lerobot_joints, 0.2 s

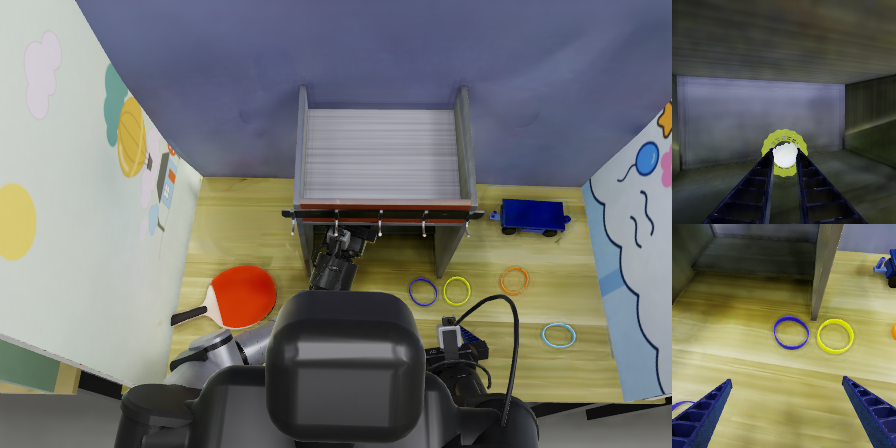R joints 47 -21 15 -142 -6 31 -87, 241 -215 103, 79 13 -59, 16 -99 0, 103. L joints -37 5 -56 -52 -113 57 -53, 519 -60 223, 87 -32 38, -34 -94 0, 22. Camera -24 -26 1255, 41 2 -91, 2 -100 -2
{"right_j1.pos": 47.3, "right_j2.pos": -21.5, "right_j3.pos": 14.7, "right_j4.pos": -141.7, "right_j5.pos": -6.0, "right_j6.pos": 30.7, "right_j7.pos": -87.4, "right_grip.pos": 100, "left_j1.pos": -37.1, "left_j2.pos": 5.3, "left_j3.pos": -56.4, "left_j4.pos": -52.2, "left_j5.pos": -113.1, "left_j6.pos": 56.8, "left_j7.pos": -52.8, "left_grip.pos": 21}

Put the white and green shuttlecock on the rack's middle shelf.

{"right_j1.pos": 47.3, "right_j2.pos": -21.5, "right_j3.pos": 14.7, "right_j4.pos": -141.7, "right_j5.pos": -6.0, "right_j6.pos": 30.7, "right_j7.pos": -87.4, "right_grip.pos": 100, "left_j1.pos": -42.1, "left_j2.pos": 4.4, "left_j3.pos": -60.3, "left_j4.pos": -45.7, "left_j5.pos": -108.5, "left_j6.pos": 59.5, "left_j7.pos": -55.4, "left_grip.pos": 0}
